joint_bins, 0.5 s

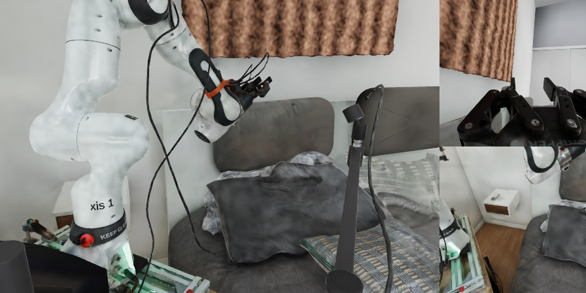R joints 21 17 -28 -131 -162 94 -9, 700 -151 678, 81 -33 49, -43 -90 11, 52. Camera -457 -546 830, 84 43 -33, 45 -89 0

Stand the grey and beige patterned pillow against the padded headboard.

146 138 104 98 126 105 133 255
